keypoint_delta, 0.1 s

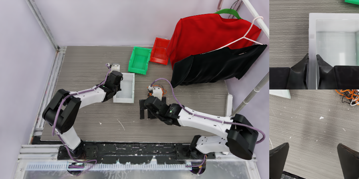R 72 871 362, -28 75 60, 96 18 22, 89. L -123 895 552, 0 61 79, 100 2 -2, 10. Camera 961, -1 87 50, 100 1 0

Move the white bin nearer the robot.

R500500500 L500508495487499502506500501
